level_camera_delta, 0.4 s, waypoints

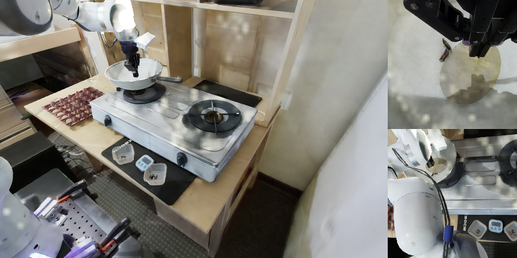R -290 427 910, 1 100 2, 17 -2 98, 7. Camera 624, 0 65 76, 100 1 0

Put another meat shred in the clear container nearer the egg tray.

R500447498497499501499
